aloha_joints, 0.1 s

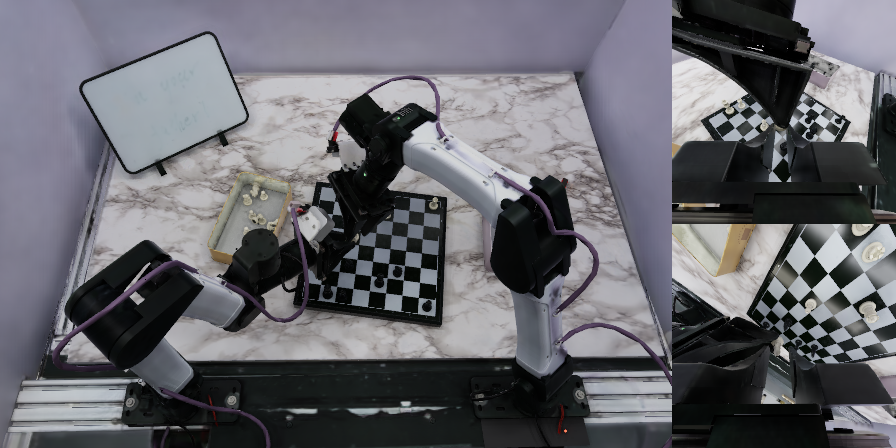R joints 38 118 105 -67 -22 11, 278 -4 124, -10 39 -91, 47 -79 -39, 33. L joints -42 92 19 68 15 -3, 261 13 111, 54 -84 -10, -83 -55 10, 19. Camera -169 45 953, 48 -1 -88, -2 -100 1
[-0.731, 1.599, 0.330, 1.183, 0.265, -0.048, 0.21, 0.661, 2.054, 1.840, -1.173, -0.379, 0.188, 0.38]

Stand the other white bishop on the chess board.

[-0.730, 1.597, 0.333, 1.182, 0.259, -0.052, 0.00, 0.661, 2.051, 1.868, -1.179, -0.378, 0.195, 0.38]
